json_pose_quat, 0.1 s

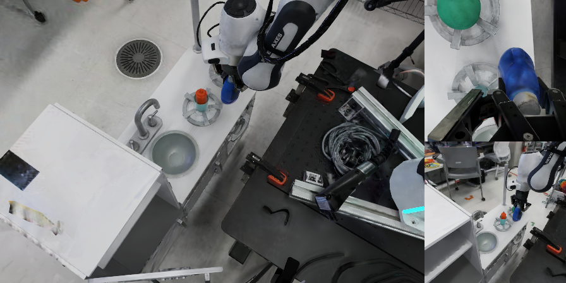R 544 -66 136, 0 0 -100, -100 8 0, 39. Camera 283 408 1081, 20 -29 -94, -82 -57 0
{"arm": {"position": [0.544, -0.066, 0.136], "rotation": [0.000, -0.676, 0.736, 0.002], "gripper": 0.039}}

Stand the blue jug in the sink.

{"arm": {"position": [0.532, -0.019, 0.146], "rotation": [0.000, -0.667, 0.745, 0.000], "gripper": 0.000}}
